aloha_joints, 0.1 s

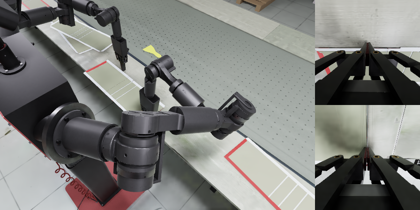R joints -39 59 43 -115 66 97 89, 291 -148 18, 0 10 -100, -1 -100 -10, 1. L joints 22 57 -28 -93 -77 88 -77, 435 235 30, -1 -2 -100, 0 -100 2, 0. Camera -74 -587 893, 42 43 -80, 71 -70 0
[0.380, 0.986, -0.480, -1.632, -1.344, 1.543, -1.340, 0.00, -0.684, 1.034, 0.749, -2.002, 1.144, 1.701, 1.550, 0.02]

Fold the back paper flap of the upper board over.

[0.331, 1.085, -0.446, -1.547, -1.331, 1.546, -1.352, 0.00, -0.684, 1.032, 0.744, -2.001, 1.144, 1.706, 1.545, 0.00]
